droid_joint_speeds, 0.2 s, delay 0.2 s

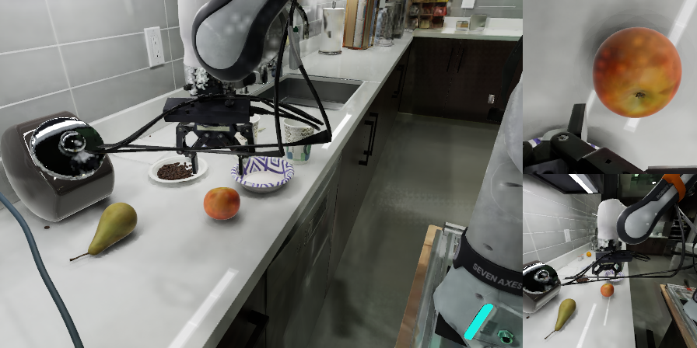R joints -2 1 8 -138 -3 140 70, 492 43 97, 2 -3 -100, 88 47 0, 88. Camera 99 516 427, 46 -75 -48, -85 -52 -1

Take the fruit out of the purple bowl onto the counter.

[-0.01, 0.03, 0.01, 0.03, 0.01, -0.03, -0.01, 0.00]
